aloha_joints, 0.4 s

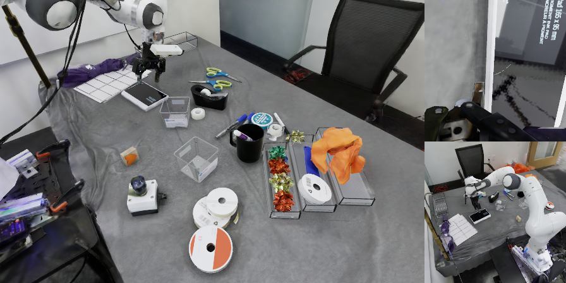R joints -2 61 35 -75 -26 107 -69, 584 264 57, -35 -4 -94, -91 -21 35, 89. Camera 267 -716 612, 39 62 -68, 82 -58 -5
[-0.036, 1.072, 0.607, -1.312, -0.459, 1.871, -1.199, 1.00]

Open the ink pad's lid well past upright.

[0.006, 1.113, 0.580, -1.251, -0.474, 1.850, -1.176, 0.99]
